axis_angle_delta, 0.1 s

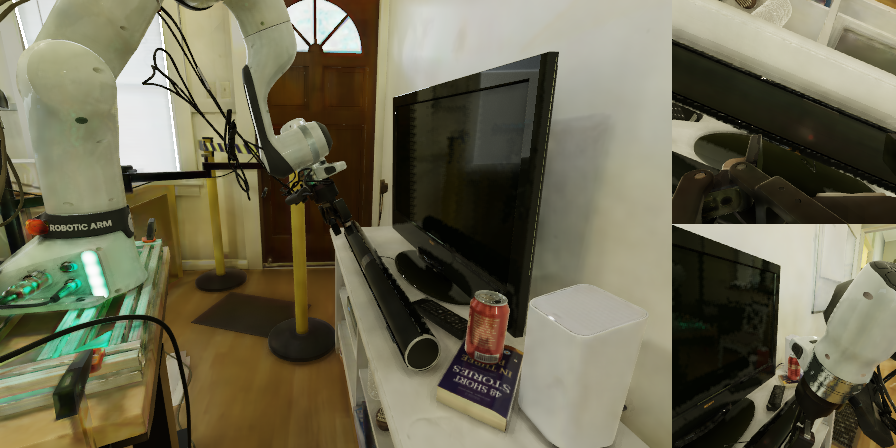R 554 151 150, 36 -27 -89, 1 96 -29, 87. Camera 167 -666 433, 39 88 -27, 92 -40 0

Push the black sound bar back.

position: 1.7 3.6 -2.9; rotation: 0.59 -0.30 -0.74 9.7; gripper: 8.8
